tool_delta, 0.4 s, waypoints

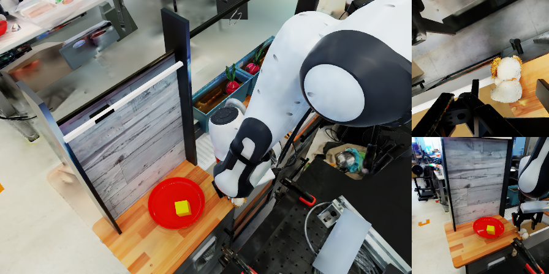R 102 859 454, 17 98 -6, -90 13 -41, 68. Camera 916, 0 79 62, 100 0 0

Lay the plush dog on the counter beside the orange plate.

R491504524499498500499
